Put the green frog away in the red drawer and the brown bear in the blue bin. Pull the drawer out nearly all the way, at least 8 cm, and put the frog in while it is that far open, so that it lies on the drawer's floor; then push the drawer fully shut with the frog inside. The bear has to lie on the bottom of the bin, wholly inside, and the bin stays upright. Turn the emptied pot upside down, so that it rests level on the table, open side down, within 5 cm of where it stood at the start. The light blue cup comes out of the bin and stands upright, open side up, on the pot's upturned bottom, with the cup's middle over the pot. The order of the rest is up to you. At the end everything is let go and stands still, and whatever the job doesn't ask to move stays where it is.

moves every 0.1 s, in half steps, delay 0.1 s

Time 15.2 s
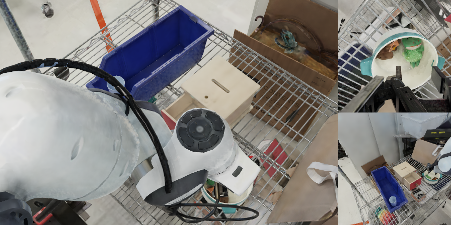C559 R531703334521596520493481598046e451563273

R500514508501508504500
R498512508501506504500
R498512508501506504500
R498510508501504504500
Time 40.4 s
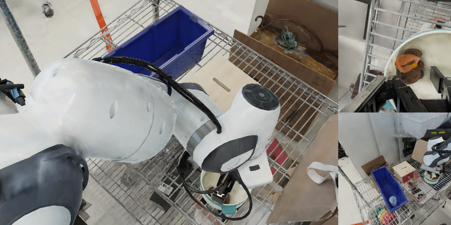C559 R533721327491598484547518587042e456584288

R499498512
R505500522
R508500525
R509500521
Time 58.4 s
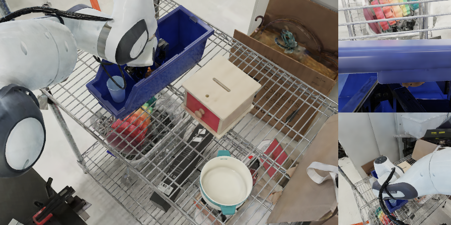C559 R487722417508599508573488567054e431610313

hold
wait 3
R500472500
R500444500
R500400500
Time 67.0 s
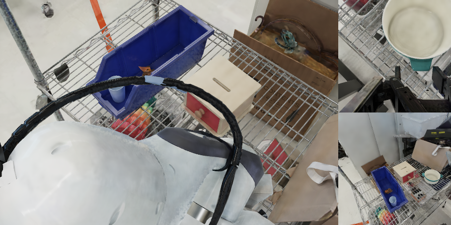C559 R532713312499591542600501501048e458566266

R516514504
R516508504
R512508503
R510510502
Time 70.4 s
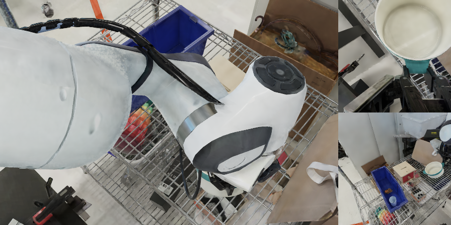C559 R534682316499599489598503522025e441558276

R528482495440484483490
R528480495441482479490
R528478495444482477490
R530476495445480474490
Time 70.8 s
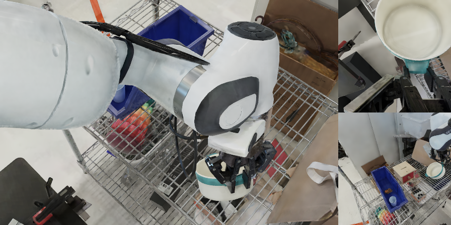C559 R535681317508594466595503531025e439563284

R529474493445480472490
R529472493446480470490
R528470495449478466490
R528468497449478464490
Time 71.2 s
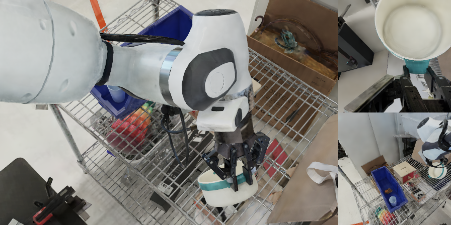C559 R537680317522583448591502542025e435567291

R526466496451478465490
R526464496451476465490
R525462498452476463490
R523460498452476463490
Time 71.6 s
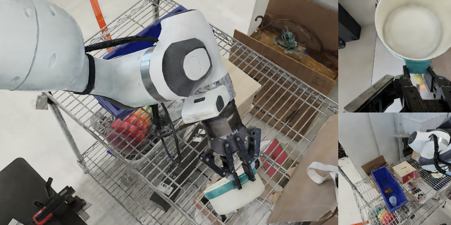C559 R539678318539567437585500553025e429572298

R521460497452476461490
R519460499452476461490
R517460498457476464490
R515460498461478467490
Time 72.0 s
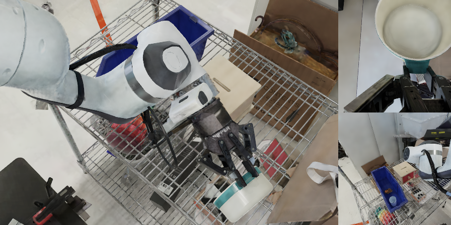C559 R540677319556547432578500563025e424578304

R513462497471486474490
R511462497480492481490
R511462497487496484490
R511462499491496487490
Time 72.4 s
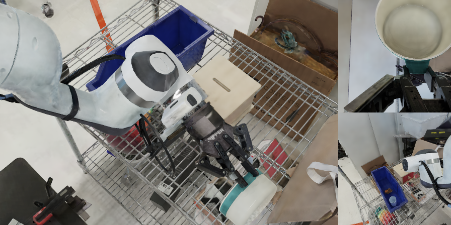C559 R541677318563535431573502568025e420582307

R511462499493498488490
R508464500493498488490
R504472501494498490490
R501482502496498493490
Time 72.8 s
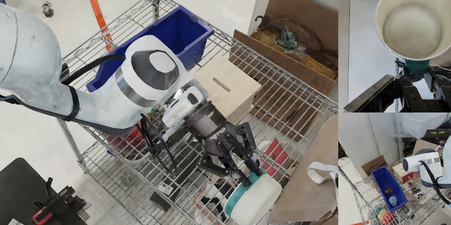C559 R542674318565532431573501568025e419582308

R500492502
hold
R501504496
R501504496
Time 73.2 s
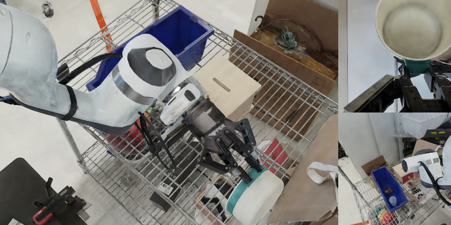C559 R542672319566529431572500569025e418583308

hold
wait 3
R498518500
R498534500
R498560500
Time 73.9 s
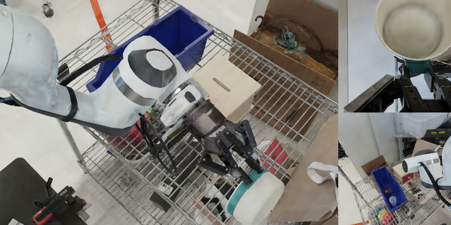C559 R542672318566528430573500569025e418584308

R498582501
R497590503
R501588504
R504564507505502503490
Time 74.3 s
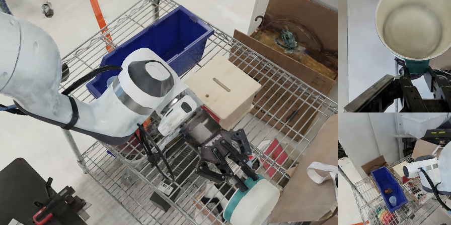C559 R541680317567527430572501569025e418587310

R507542512505502503490
R507526514507502504490
R505520514509502506490
R486522530509502506490
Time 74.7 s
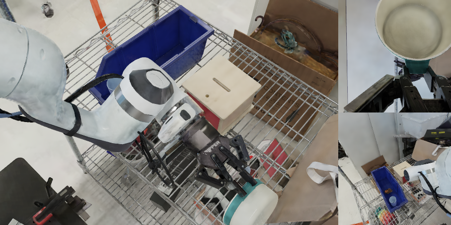C559 R541684317567525431572501570025e419591311

R470528546509504506490
R454532559515504514490
R443534564520504519490
R439536563523504524490
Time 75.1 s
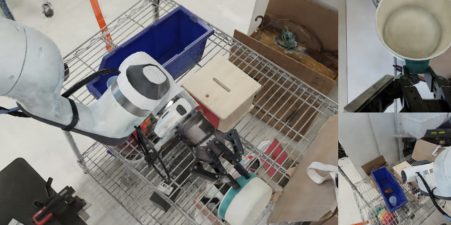C559 R539687322567530432571499570025e418591312

R434540564527502532490
R432546565530502535490
R432554563532502537490
R437562560533502539490
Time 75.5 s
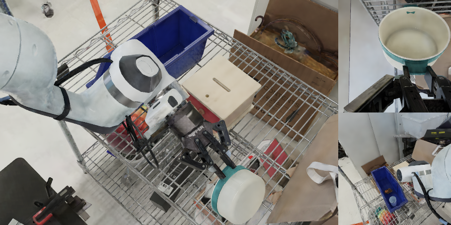C559 R532692330564542435572498569026e418589311

R440568557533500539490
R445574552533500539490
R446580548534500537490
R450584543534500537490
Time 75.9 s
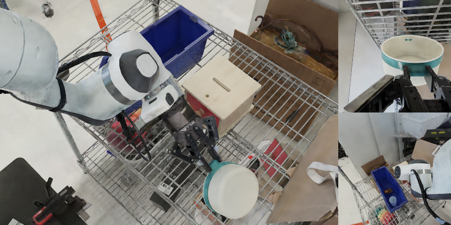C559 R525700337557558442572498569026e421587309

R452588535534500537490
R462568521525500531490
R468562512524502529490
R472558505520502526490
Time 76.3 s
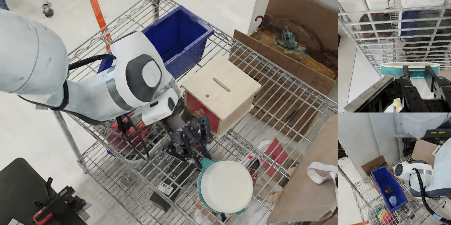C559 R521710343550571451572498569025e425586308

R475556502520502526490
R478544497515502522490
R481540493514502520490
R484534492512500518490
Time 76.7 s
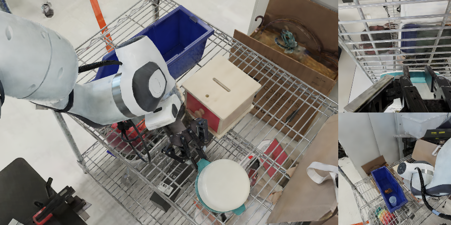C559 R519717345544579456572498569025e429587307

R484534490512500518490
R485534488512502518490
R486534488512502518490
R487532486512502518490
